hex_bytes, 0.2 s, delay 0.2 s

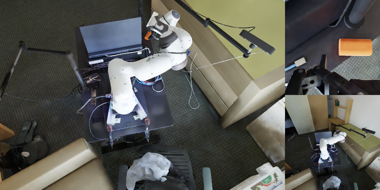R 66 1437 1254, -45 86 24, 40 -5 92, 88. Camera 1473, 0 90 45, 100 0 0

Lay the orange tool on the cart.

7FB7FC86A7F57FA804000
